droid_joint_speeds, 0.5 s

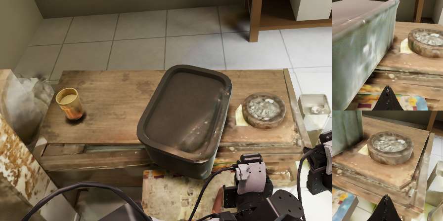R joints 15 97 31 48 -9 -3, 417 -195 71, 87 38 -31, 40 -92 1, 0. L joints -61 129 79 17 -68 -29, 381 -40 64, 96 16 -21, 15 -99 -3, 0. Camera 0 7 722, 63 16 -76, 10 -99 -13

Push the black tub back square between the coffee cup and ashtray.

[0.03, 0.14, 0.04, 0.13, 0.02, 0.00, 1.00, 0.07, 0.11, 0.02, 0.27, 0.04, 0.17, 1.00]
